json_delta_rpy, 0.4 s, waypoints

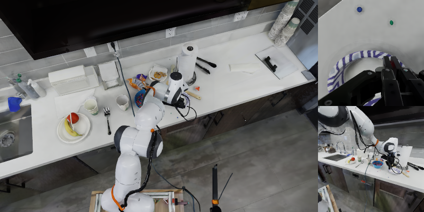R 643 -267 77, 2 -5 -100, 29 96 -4, 6. Camera -52 -147 1360, 47 -1 -88, -1 -100 0

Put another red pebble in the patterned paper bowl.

{"arm": {"position": {"x": 47.5, "y": -34.5, "z": -15.7}, "rotation": {"roll": 2.7, "pitch": 0.8, "yaw": 1.2}, "grip": 0.00}}
